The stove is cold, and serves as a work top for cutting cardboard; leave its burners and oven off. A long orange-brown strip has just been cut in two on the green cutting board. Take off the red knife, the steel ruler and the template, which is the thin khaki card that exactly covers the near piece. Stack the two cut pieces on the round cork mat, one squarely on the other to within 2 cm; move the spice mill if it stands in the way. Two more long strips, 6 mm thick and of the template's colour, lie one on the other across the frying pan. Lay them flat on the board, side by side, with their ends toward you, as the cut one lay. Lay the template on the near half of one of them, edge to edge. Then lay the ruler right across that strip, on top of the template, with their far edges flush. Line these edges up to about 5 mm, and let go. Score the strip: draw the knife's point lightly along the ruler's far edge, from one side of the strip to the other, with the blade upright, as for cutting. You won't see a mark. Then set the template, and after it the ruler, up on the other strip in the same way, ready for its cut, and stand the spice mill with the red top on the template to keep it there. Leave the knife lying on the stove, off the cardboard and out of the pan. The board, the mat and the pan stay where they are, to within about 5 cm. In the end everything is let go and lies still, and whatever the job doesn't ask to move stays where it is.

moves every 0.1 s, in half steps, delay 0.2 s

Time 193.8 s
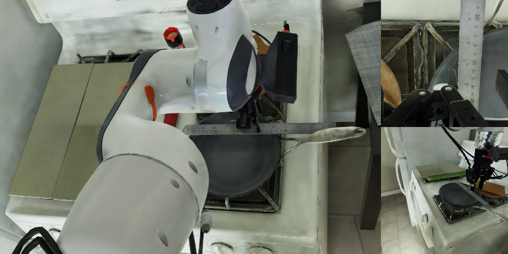C557 R473698360502600499484499401044e446599247

R499496502
R497496500
R497498500
R496498499
R497498498
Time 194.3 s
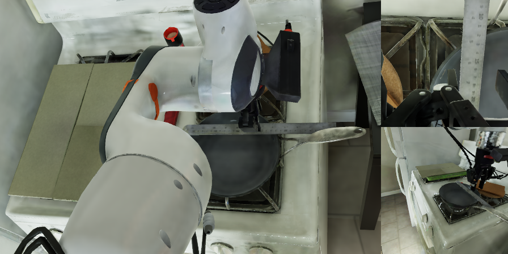C557 R473698360500600500486500401044e447599247

hold
hold
hold
hold
hold
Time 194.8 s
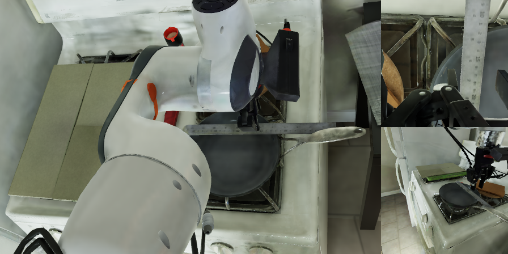C557 R472697360500600501486501401044e447599247

R500502497
R498508496
R498516496
R498528496
R500534497
R500534500
R502534501
R502530504
R502530507
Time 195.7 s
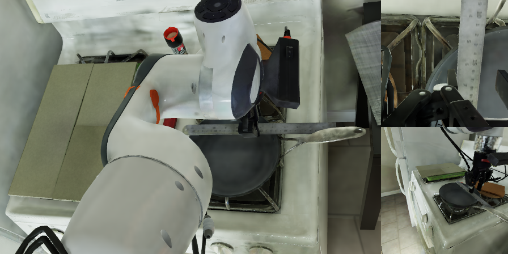C557 R472702359500600500486500401044e447599247

R504524508
R504524508
R504524508
R504522508
R504520508
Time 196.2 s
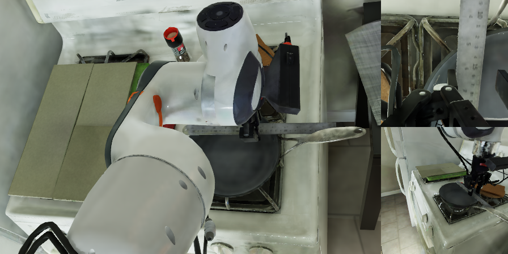C557 R472705359500600500486500401044e447599248

R505516509
R505512509
R505510509
R505510509
R505510509
